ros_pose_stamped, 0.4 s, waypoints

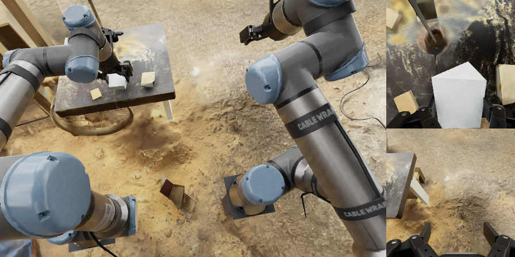R 380 -350 924, 47 1 -88, 0 -100 -1, 87. L 479 119 701, 5 -5 -100, -11 -99 5, 72. Camera -88 -70 1455, 39 -7 -92, -18 -98 0
right_pose: {position: {x: 0.3796, y: -0.3502, z: 0.9245}, orientation: {x: -0.971, y: 0.000, z: -0.240, w: 0.007}}
right_gripper: {position: 0.0873}
left_pose: {position: {x: 0.4788, y: 0.1192, z: 0.7011}, orientation: {x: 0.998, y: -0.053, z: 0.025, w: 0.025}}
left_gripper: {position: 0.0717}

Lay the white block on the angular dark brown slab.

left_pose: {position: {x: 0.3782, y: 0.0367, z: 0.7252}, orientation: {x: 0.998, y: -0.052, z: 0.026, w: 0.020}}
left_gripper: {position: 0.0318}
